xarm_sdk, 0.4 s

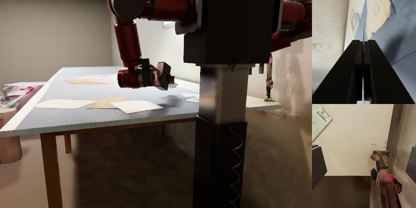R 298 -434 169, -3 -3 -100, 3 -100 3, 78. L 513 16 105, 53 -75 -40, -30 27 -91, 1. Camera -811 572 273, 92 -32 -21, -32 -95 0
right.set_servo_cartesian([298.0, -434.4, 169.0, 178.1, 1.5, 1.9])
right.set_gripper_position(850)
left.set_servo_cartesian([513.1, 15.8, 105.4, -113.4, -4.8, -143.0])
left.set_gripper_position(13)

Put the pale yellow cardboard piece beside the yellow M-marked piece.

right.set_gripper_position(837)
left.set_servo_cartesian([495.1, -13.4, 83.5, -114.0, -0.2, -145.2])
left.set_gripper_position(0)
